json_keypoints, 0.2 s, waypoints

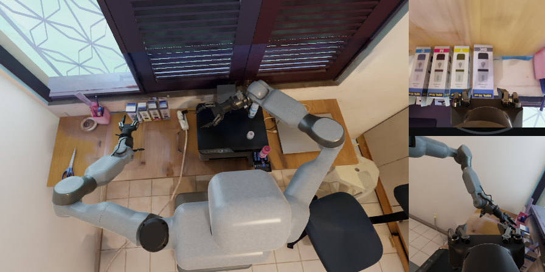R 486 44 335, -25 91 -34, 91 34 24, 75. L 648 439 133, 94 0 -34, -1 100 -2, 65. Camera 4 51 1284, 39 -3 -92, -8 -100 0
{"right": {"points": [515.3, -64.8, 376.2, 442.4, 27.9, 323.6, 529.2, 60.0, 346.2]}, "left": {"points": [535.6, 438.9, 173.8, 648.1, 481.4, 132.1, 648.8, 396.5, 133.9]}}

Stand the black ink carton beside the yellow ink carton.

{"right": {"points": [515.4, -64.7, 376.0, 441.9, 27.7, 323.3, 529.7, 60.3, 346.2]}, "left": {"points": [500.2, 435.8, 176.6, 613.2, 489.4, 134.8, 613.0, 380.1, 137.0]}}
